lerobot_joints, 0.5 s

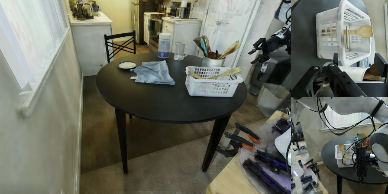R joints -32 38 -39 -97 53 70 -53, 365 -349 192, 26 82 -51, 37 40 84, 61. Camera 74 645 469, 66 -50 -56, -60 -80 1
{"j1.pos": -32.2, "j2.pos": 38.5, "j3.pos": -38.6, "j4.pos": -97.1, "j5.pos": 52.6, "j6.pos": 70.0, "j7.pos": -52.9, "grip.pos": 70}

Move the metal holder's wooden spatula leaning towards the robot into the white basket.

{"j1.pos": -31.6, "j2.pos": 38.5, "j3.pos": -39.0, "j4.pos": -96.7, "j5.pos": 51.4, "j6.pos": 68.7, "j7.pos": -52.9, "grip.pos": 70}
